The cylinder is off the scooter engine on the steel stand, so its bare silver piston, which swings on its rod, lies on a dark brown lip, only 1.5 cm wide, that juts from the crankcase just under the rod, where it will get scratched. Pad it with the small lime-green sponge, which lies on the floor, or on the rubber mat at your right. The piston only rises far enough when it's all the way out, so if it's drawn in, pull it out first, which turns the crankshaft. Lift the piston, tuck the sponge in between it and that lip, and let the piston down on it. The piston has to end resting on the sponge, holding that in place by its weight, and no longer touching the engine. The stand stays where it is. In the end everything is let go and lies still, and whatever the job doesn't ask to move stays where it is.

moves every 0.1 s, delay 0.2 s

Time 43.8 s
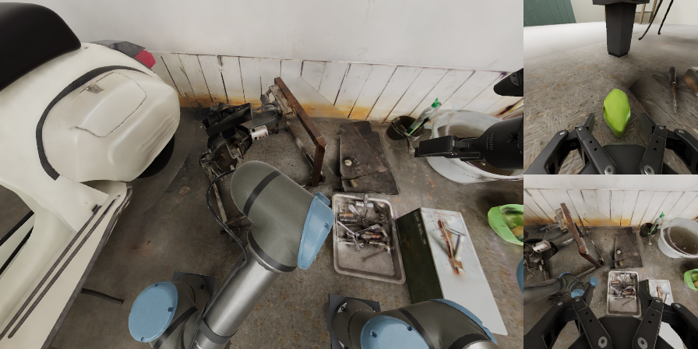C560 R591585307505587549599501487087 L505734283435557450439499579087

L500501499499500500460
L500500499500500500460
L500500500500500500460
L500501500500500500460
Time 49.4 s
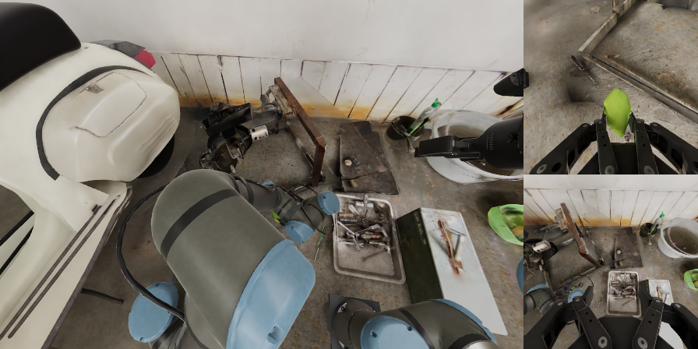C560 R591585307505587549599501487087 L513711314457588518554509584042

L508439570525523509490
L503430564526521512490
L498424554525517514490
L492423542523512516490
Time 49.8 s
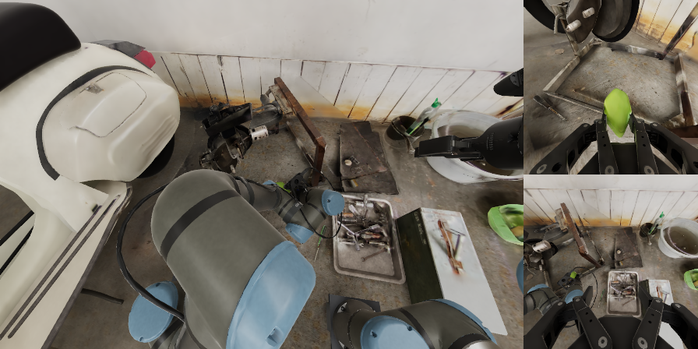C560 R591585307505587549599501487087 L516692340461574555577493564042

L488426530521507516490
L485432519519504515490
L484443510515501512490
L486458504511500509490
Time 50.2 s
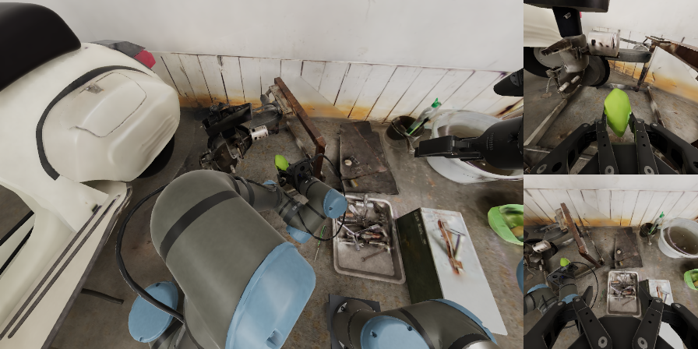C560 R591585307505587549599501487087 L513665355459546579587493550042

L491475501506499506490
L496489500503500503490
hold
hold
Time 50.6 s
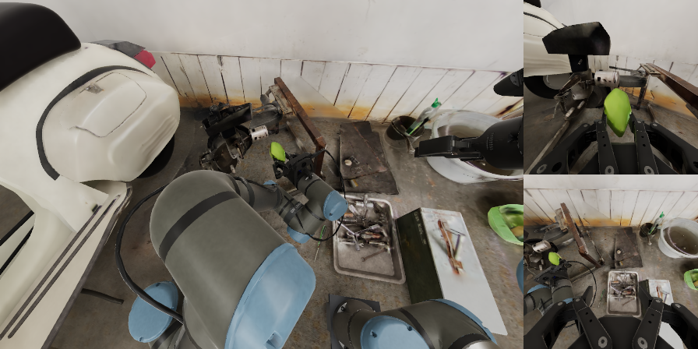C560 R591585307505587549599501487087 L509650357455531584587496549042

hold
hold
hold
R498500502500501501500
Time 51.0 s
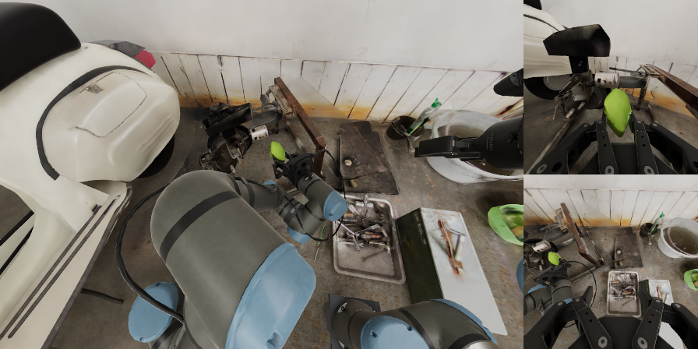C560 R591585307505587549599501487087 L509650357455530584587496548042

R492499509499502503500
R483498520497504506500
R473498531495506510500
R465500541492509513500
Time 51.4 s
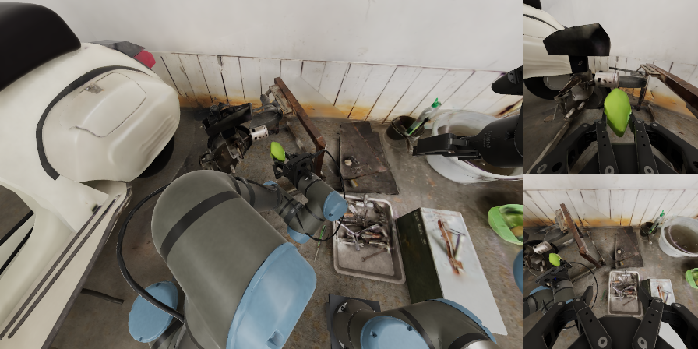C560 R589585309504588548599503485087 L509650357455530584587496548042

R457502549490512515500
R449506556488514516500
R442511561487515516500
R436518564485517516500
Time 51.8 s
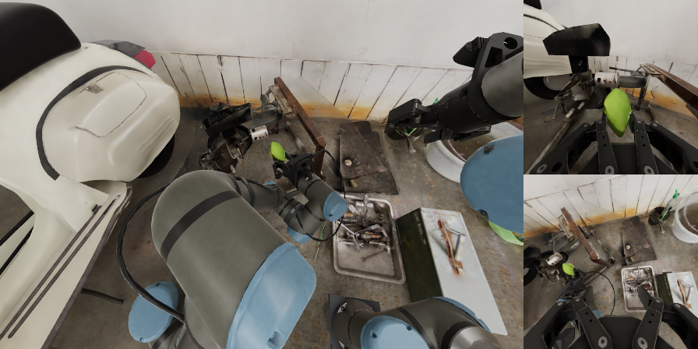C560 R574586327494592538593519470087 L509650357455530584587496548042

R431524566483518516500
R427532566481520516500
R426538564480520515500
R425545561479521513500
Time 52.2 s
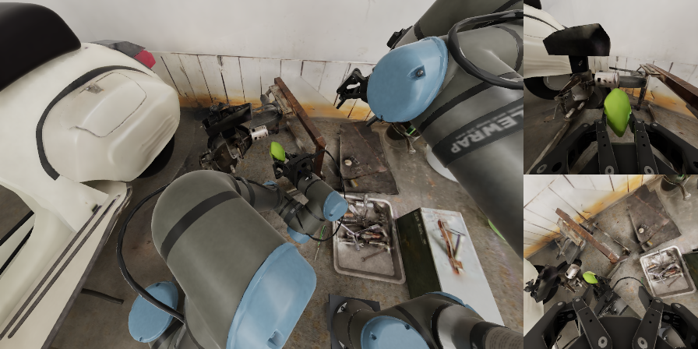C560 R553592347482596523581528448087 L509650357455530584587496548042

R427550555479520511500
R430553549479519509500
R435553541480517507500
R441552534481516506500
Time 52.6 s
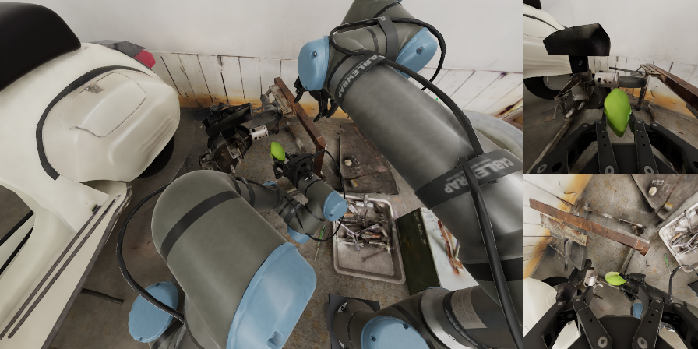C560 R526609369470595504560522423087 L509650357455530584587496548042

R449548527483514504500
R458541521486512503500
R469531514489508502500
R481520508493505501500
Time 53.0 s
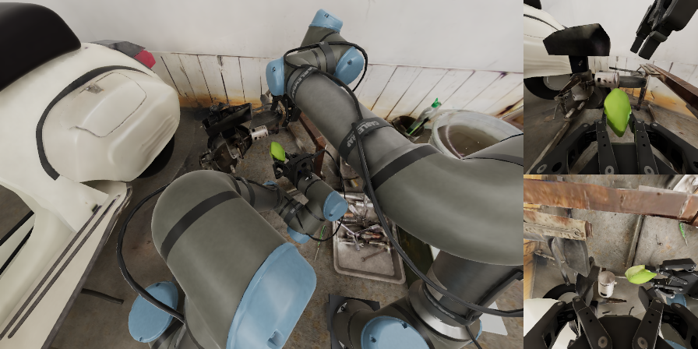C560 R506627382463592489542507410087 L509650357455530584587496548042

R491509503497502501500
R497503501
hold
hold
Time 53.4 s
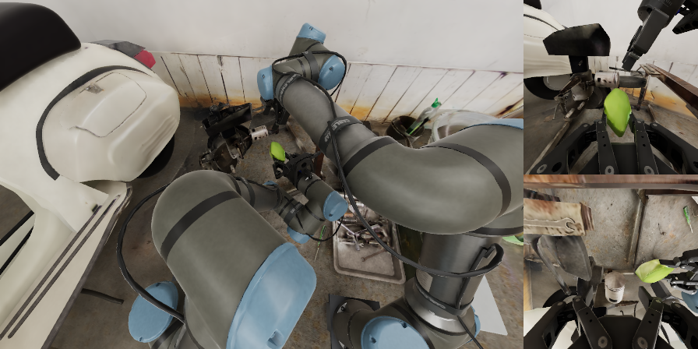C560 R499633384461591484537500407087 L509650357455530584587496548042

hold
R497503499500500500487
R494507498500500500487
R492510496500500500488
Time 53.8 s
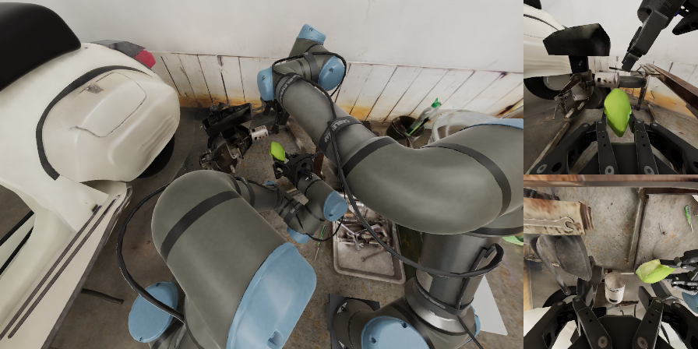C560 R499634384461591484537500407087 L509650357455530584587496548042

R493510496
R494509497
R495506498
R495505498
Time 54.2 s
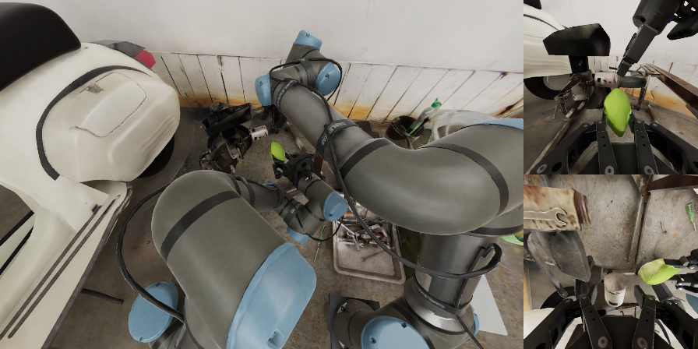C560 R497637383461591484537500407074 L509650357455530584587496548042

R496506497
R496506498
R496505498
R496504498
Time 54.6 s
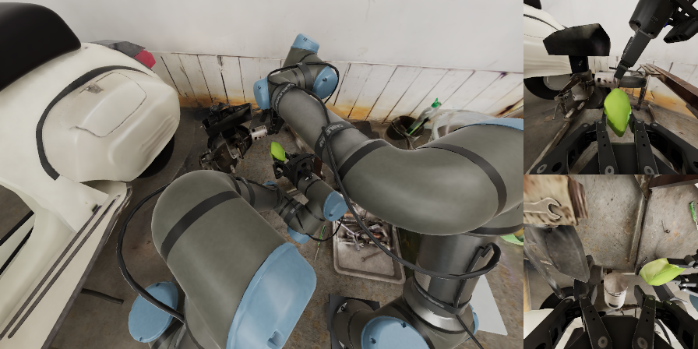C560 R495639383460591485537500407074 L509650357455530584587496548042

R497505498
R497505498
R497504499
R497505498
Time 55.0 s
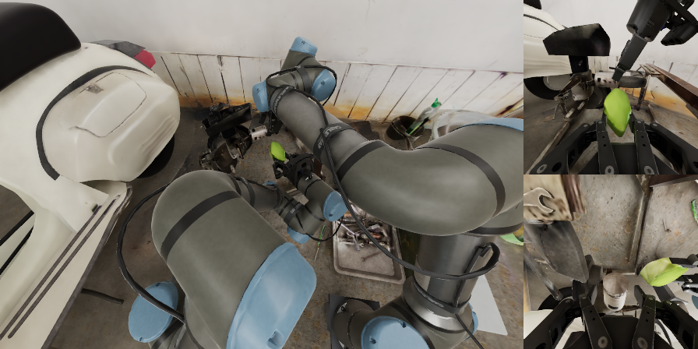C560 R494640382460591485537500407074 L509650357455530584587496548042

R498504499
R498504499
R498503499
R498504499
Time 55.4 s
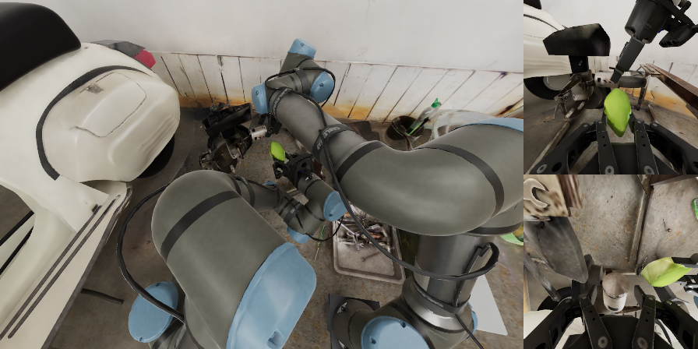C560 R493641382460591485537500407074 L509650357455530584587496548042

R498505499
R498504499500501500500
R498504499
R498504498
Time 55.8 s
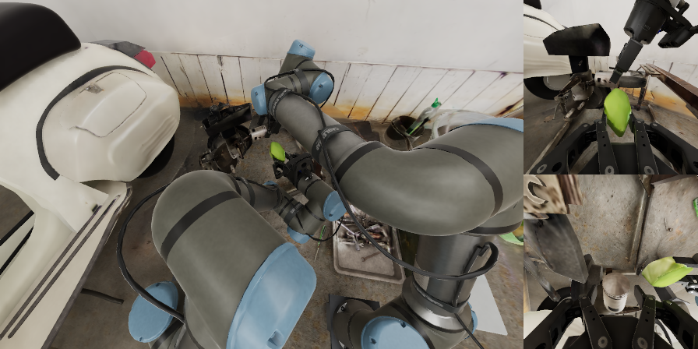C560 R493642382460591485537500407074 L509650357455530584587496548042

R498502499
R498502499
R498501499
R499501499500500499482
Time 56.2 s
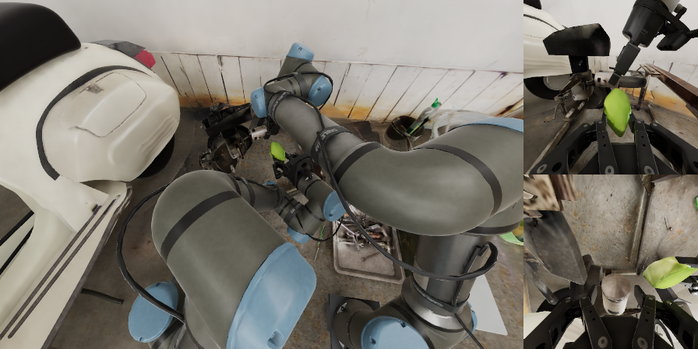C560 R492643381460590485536500407074 L509650357455530584587496548042

R499501499500500499482
R500500500500500500484
hold
hold
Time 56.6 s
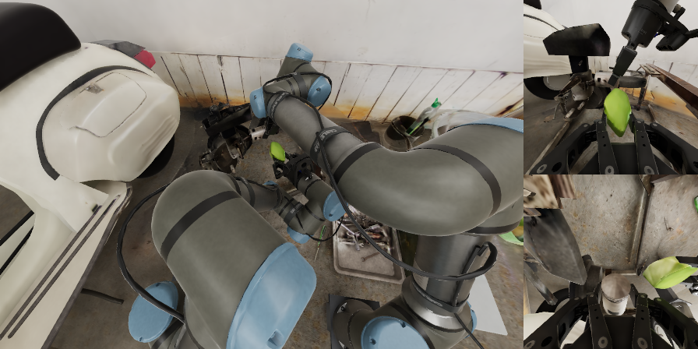C560 R492643381461591485536500407056 L509650357455530584587496548042

hold
hold
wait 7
R500500500500500500460
R500500500500500500460
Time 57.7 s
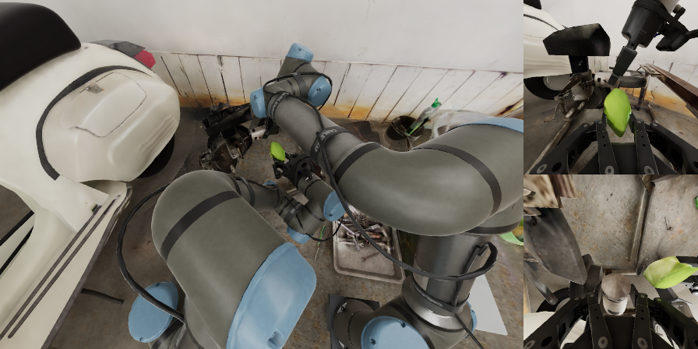C560 R492643381460591485536500407056 L509650357455530584587496548042

R500500500500500500460
R500500500500500500460
R500500500500500500460
hold
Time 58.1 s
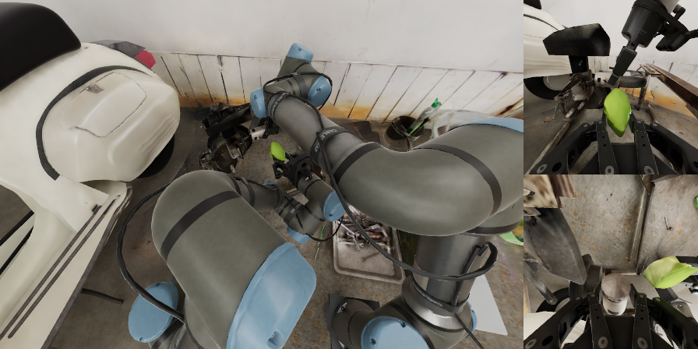C560 R492643381460591485536500407054 L509650357455530584587496548042

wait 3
R505499502
R510497503
R514495505
R515495505
R515495505
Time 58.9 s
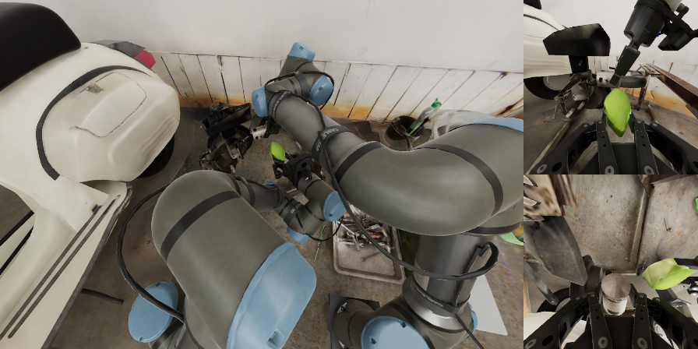C560 R494643382460591485536500407054 L509650357455530584587496548042

R515495505
R509491503500500498490
R504488501501500496490
R501486499502500495490
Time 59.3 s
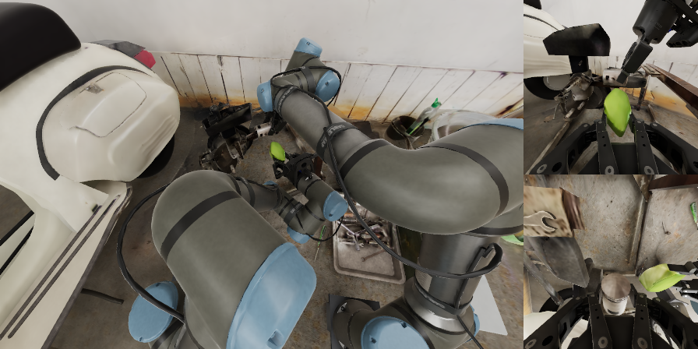C560 R498641383460590485536500407054 L509650357455530584587496548041

R500483499502500495490
R499482498502500496490
R499483498502501495490
R498484498502501496490
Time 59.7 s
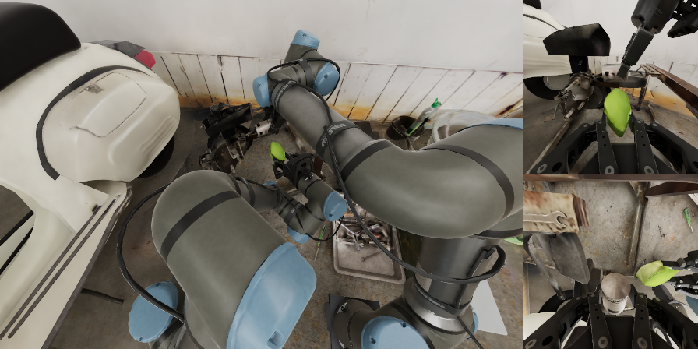C560 R498636383465593486536500407054 L509650357455530584587496548041

R498484498502500496490
R498485498502500496490
R497485498502500496490
R498487499501501497490
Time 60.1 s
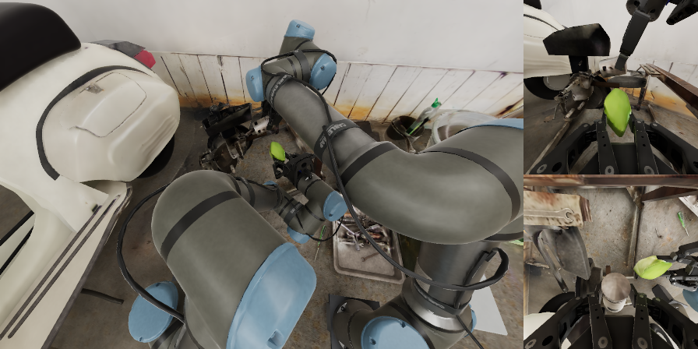C560 R496631382470595488536500407054 L509650357455530584587496548041

R498488499501500498490
R499492499
R499494500
R500496500
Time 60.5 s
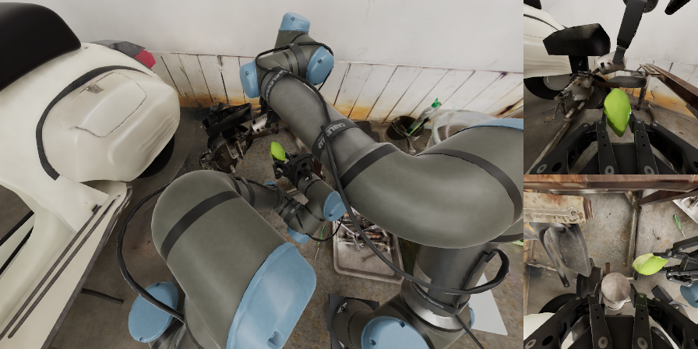C560 R495628381473596489536499407054 L509650357455530584587496548041

R500497500
R500497500
R500497500
R500497500
R500497500
R500497500
R500497500
R500497500
R500497500
R500497500
R500497500 L497499505
R500497500 L494498511
R500497500 L492497515
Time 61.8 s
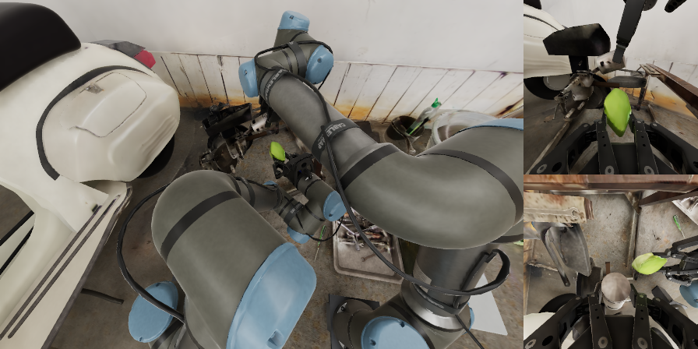C560 R495628381474596489536499407054 L509650357455530584587496548041

R500497500 L492497515
R500497500 L493497515501500501490
R500497500 L493497515
R500497500 L493497515
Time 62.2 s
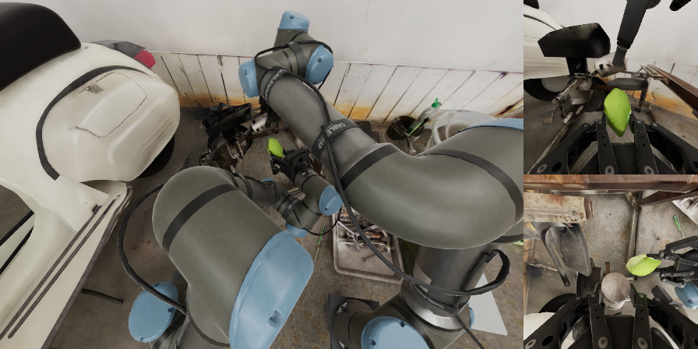C560 R495628381474596489536499407054 L506649362455530584587496548041

R500497500 L492497514
R500497500 L492497515501500500490
R500497500 L492497515
R500497500 L492497515
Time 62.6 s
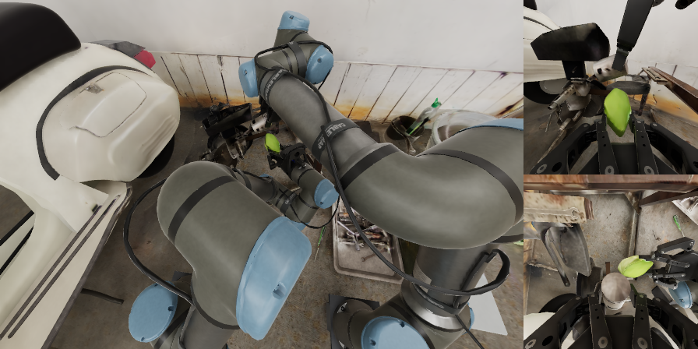C560 R495628381474596489536499407054 L504648367455529584587496548041

R500497500 L492498514501500500490
R500497500 L495499509
R500497500 L496499508
R500497500 L496498508
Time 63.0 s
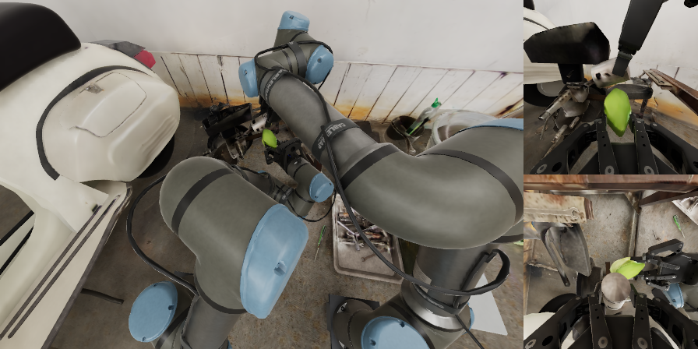C560 R495628381474596489536499407054 L501647372455528585587496548041

R500497500 L494497511
R500497500 L495498510501500501490
R500497500 L496498509
R500497500 L496499507
